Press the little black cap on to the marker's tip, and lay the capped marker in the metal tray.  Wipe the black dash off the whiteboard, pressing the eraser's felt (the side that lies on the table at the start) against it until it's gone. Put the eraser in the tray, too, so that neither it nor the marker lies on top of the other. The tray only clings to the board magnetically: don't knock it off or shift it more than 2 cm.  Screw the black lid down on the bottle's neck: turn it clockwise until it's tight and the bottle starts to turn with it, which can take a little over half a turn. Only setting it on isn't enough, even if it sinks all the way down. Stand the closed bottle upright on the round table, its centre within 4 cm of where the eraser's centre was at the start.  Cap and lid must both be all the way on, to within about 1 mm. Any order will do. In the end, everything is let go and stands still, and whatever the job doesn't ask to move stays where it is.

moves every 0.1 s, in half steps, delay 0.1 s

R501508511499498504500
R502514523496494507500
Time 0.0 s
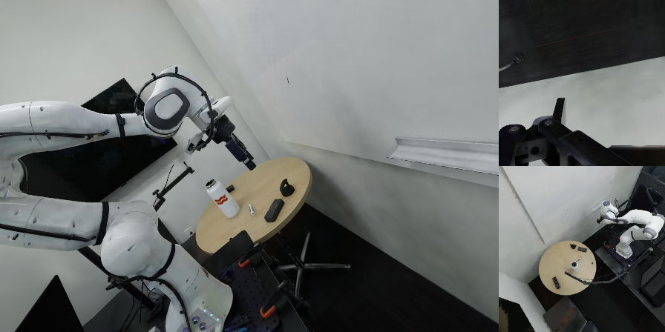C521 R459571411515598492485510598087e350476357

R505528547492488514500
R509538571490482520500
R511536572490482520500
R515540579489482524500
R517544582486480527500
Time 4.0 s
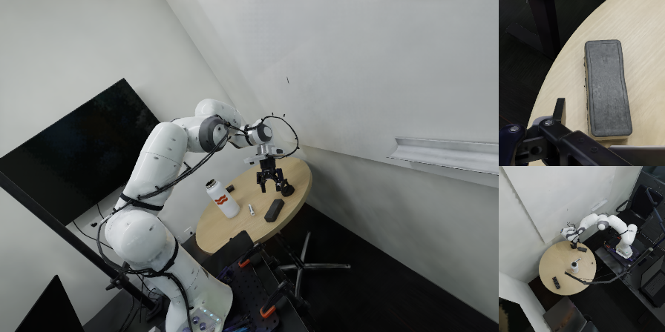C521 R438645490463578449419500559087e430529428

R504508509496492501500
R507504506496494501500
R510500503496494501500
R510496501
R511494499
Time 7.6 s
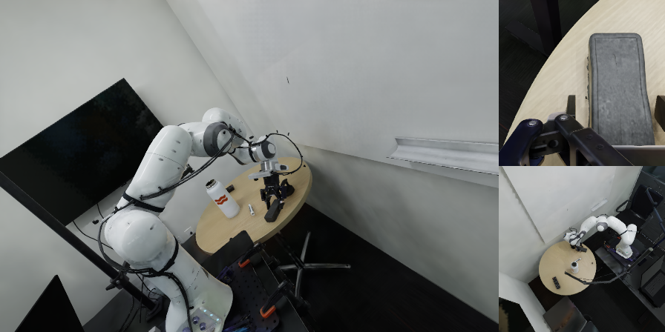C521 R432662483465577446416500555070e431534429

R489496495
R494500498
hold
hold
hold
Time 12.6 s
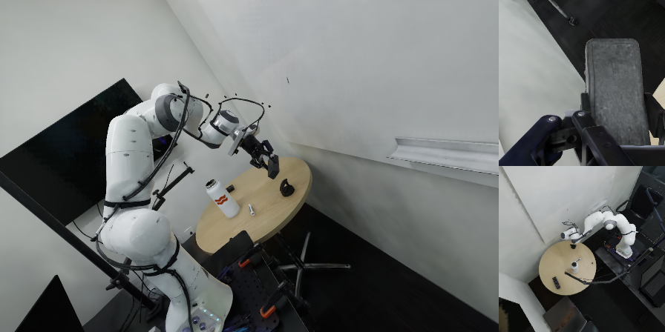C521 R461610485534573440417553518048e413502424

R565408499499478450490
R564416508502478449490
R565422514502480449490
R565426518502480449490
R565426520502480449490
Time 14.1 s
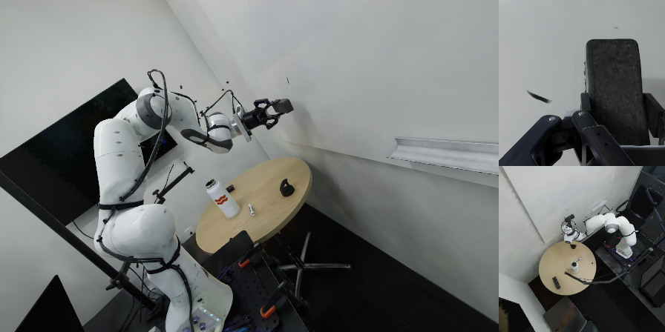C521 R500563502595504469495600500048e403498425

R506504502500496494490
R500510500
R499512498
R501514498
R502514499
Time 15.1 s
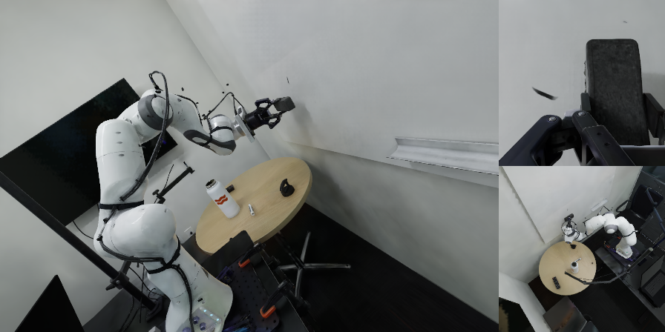C521 R502563502596499471500600499048e403500426

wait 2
R507498496
R514494494
R532486488
R547480482
R555476482
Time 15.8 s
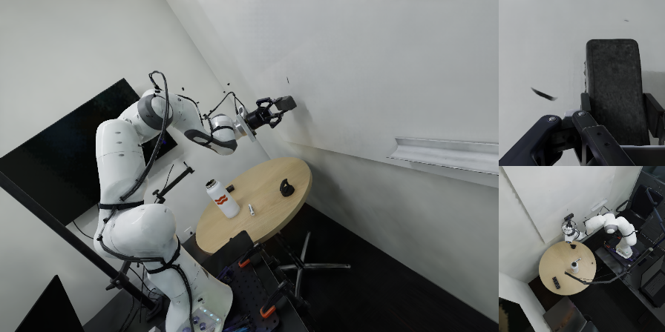C521 R504563502596499471501600499048e403500426

R559472481
R555472490
R548474501
R539474511
R535474516
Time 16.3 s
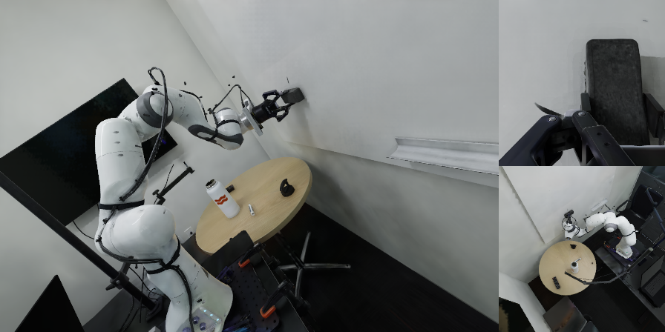C521 R513559499596499472502600501048e406499424

R533462517
R536446520
R536416518
R536388518
R537362517
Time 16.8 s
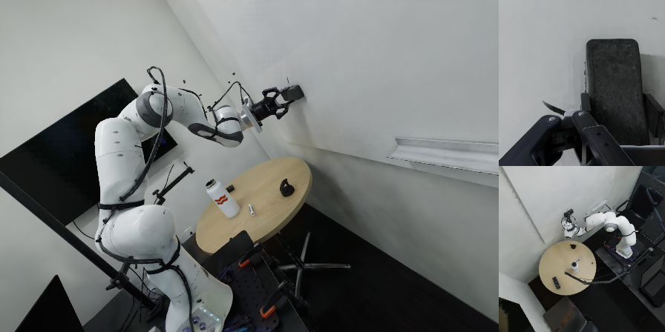C521 R514556500596499471501600499048e406498424

R539350515
R540362511
R543382510
R543438508
R543486508
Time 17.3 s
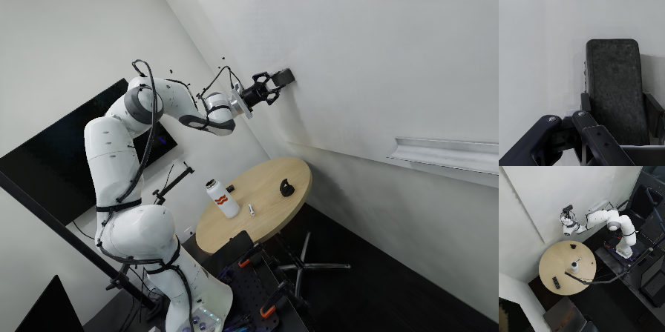C521 R513537501596499471501600500048e404493419

R543532508
R543564508
R543568508
R543590508
R543596510
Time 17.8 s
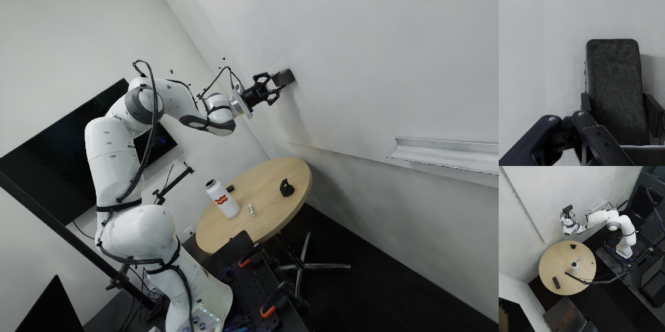C521 R513541501596499471501600500048e404493420

R543592510
R543584510
R543574510
R543564510
R541554509
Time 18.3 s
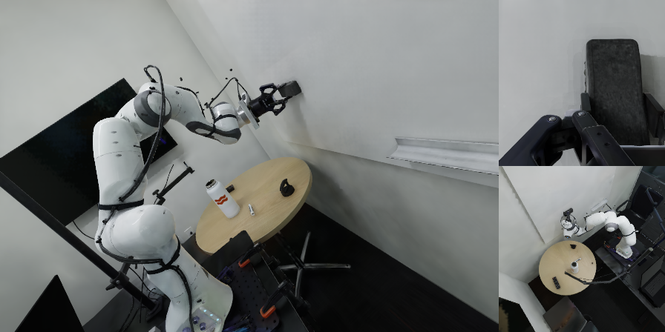C521 R514553501596499471501600499048e406498423

R540546511
R540538511
R540536511
R540534513
R540536513
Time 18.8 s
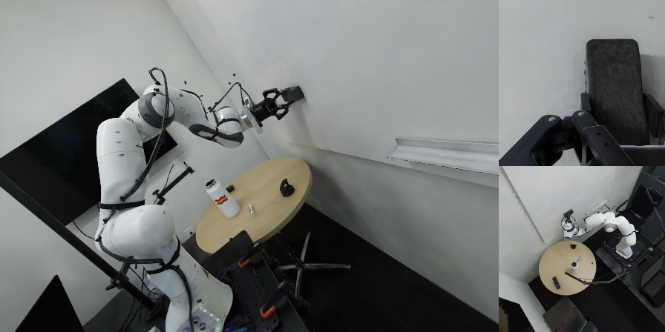C521 R514558500596499471501600499048e406500425

R540534513
R540530513
R540524513
R539518515
R537516515
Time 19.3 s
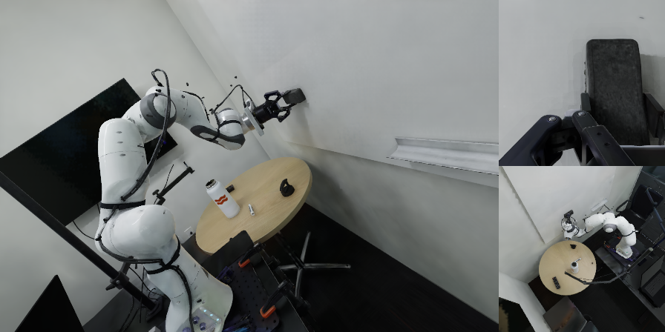C521 R514561500596499471501600499048e407501426

R537516515
R537516515
R537516515
R537516515
R529518506
R519520497
R498526477
R478530454
R475522456
R474514437
R475506420501502504490
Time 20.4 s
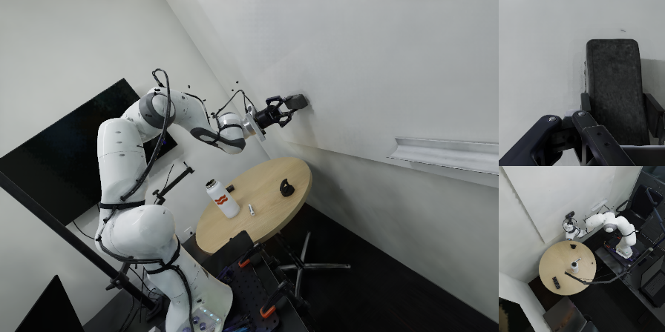C521 R512567495596499471500600499048e406499424

R478500430
R497502420500502506490
R515506415500504508490
R526510416499504510490
R535514412501504511490
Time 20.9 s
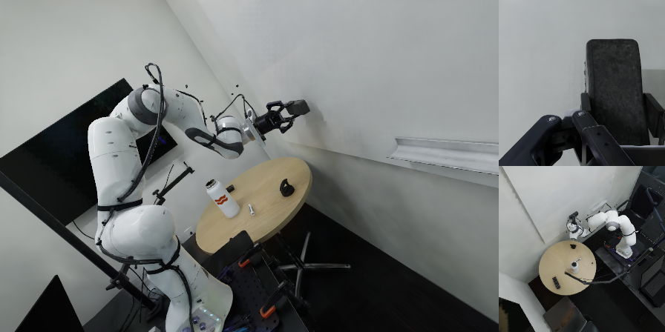C521 R512569483595501469499600498048e406494420

R537514413501504511490
R533512418501504511490
R533512418501504511490
R534512416499504510490
R532512422499504510490
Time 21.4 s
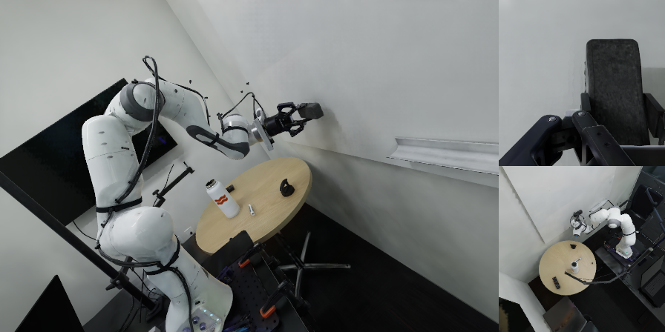C521 R519573468594506465493600498048e408490415

R535512420501504511490
R535512418502504509490
R534510422502504509490
R535510420500504508490
R535510420500504508490
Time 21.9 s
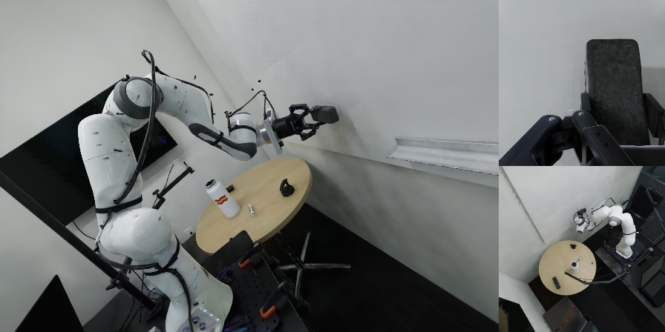C521 R527578453592510462488599497048e411488410

R533510426502502509490
R534506422502502509490
R533502418500500508490
R530496421500500506490
R529492419500498506490
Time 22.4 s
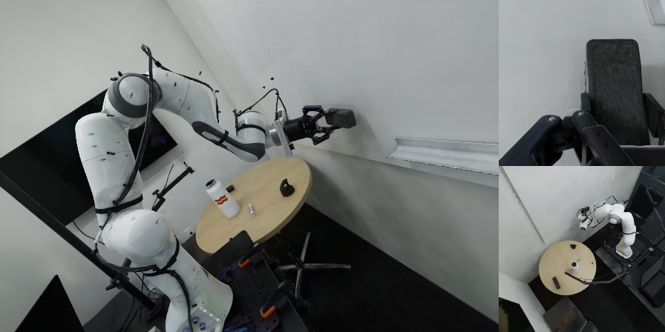C521 R534582437591514460483598496048e414487406

R527488418498496506490
R524486422498496506490
R525484418498496506490
R526482416498496506490
R525482420498494506490
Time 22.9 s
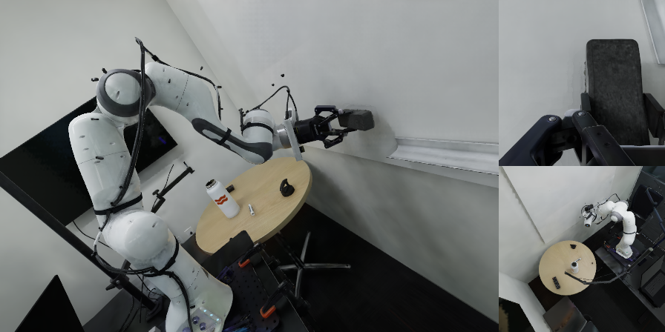C521 R540582422591516461480598493048e416484399

R525482418499494504490
R526482416499494504490
R525482420
R527482420499496504490
R529480419499496504490
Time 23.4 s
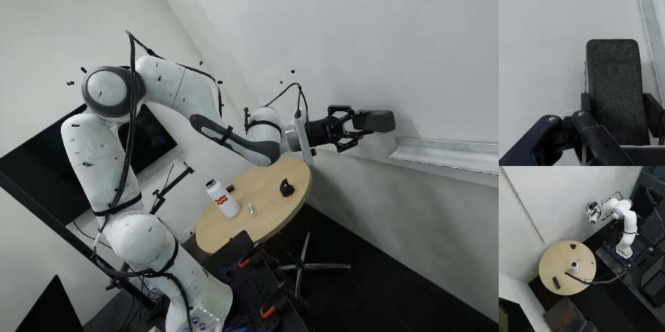C521 R546582405591518463477597490048e417481393

R528480423499496504490
R531478419499496504490
R531478419499496504490
R530478423497496503490
R532478422497496503490
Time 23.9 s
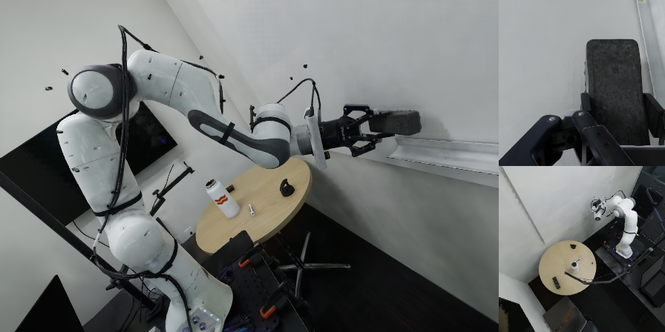C521 R551582389591521465473595487048e419480387

R535478420498494501490
R536478425499494502490
R535478433
R536476446500496500490
R534476460
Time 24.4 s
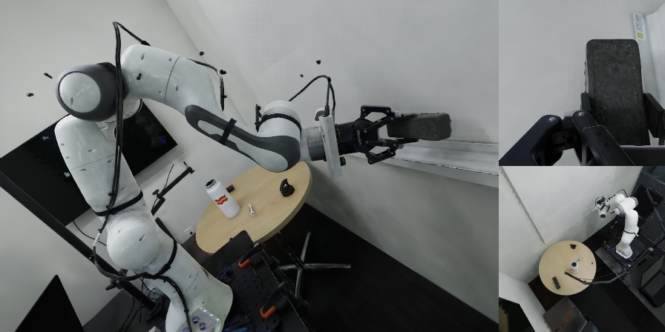C521 R555582373591523467471594484048e420479382

R531478469498496499490
R529480477
R528480483
R527482485
R527482487
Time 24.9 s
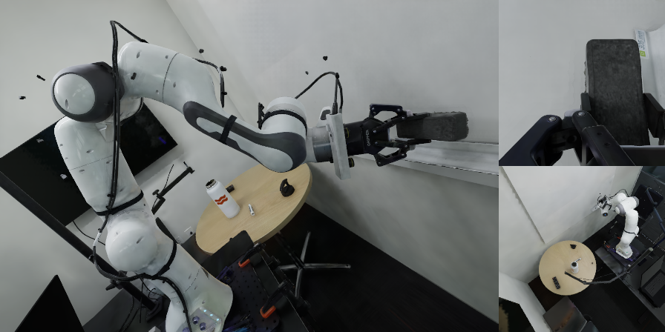C521 R557581367592524468470594483048e421479380

R527484485
R530484483501498498490
R529486487
R527486491
R526488497
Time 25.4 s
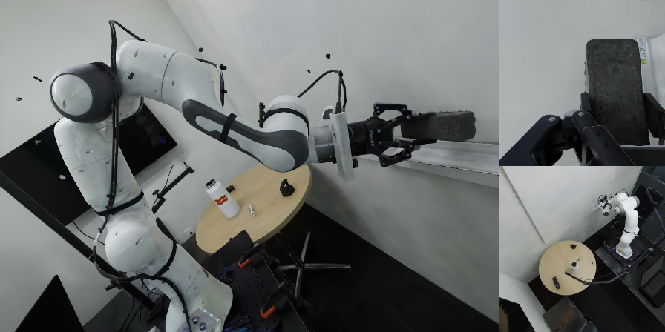C521 R558580364592524468469594483048e421479379

R525488501
R522488502
R522488502
R520492502
R514496502
